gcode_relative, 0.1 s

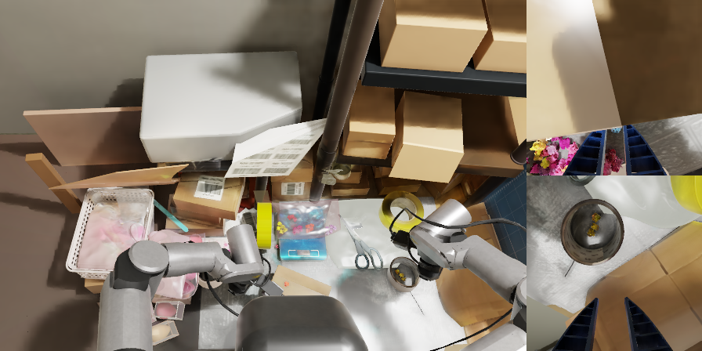R 344 -458 133, -2 -27 -96, 83 -54 13, 30. L 343 45 14, 0 0 -100, -83 55 0, 18. Camera 0 25 1307, 47 -2 -88, -2 -100 2

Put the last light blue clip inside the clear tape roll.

T1 G91 G1 X0.0 Y0.0 Z0.0 A0.0 B0.0 C0.0 S30.1
T2 G91 G1 X0.9 Y-0.5 Z0.8 A0.0 B-0.2 C-0.1 S0.0
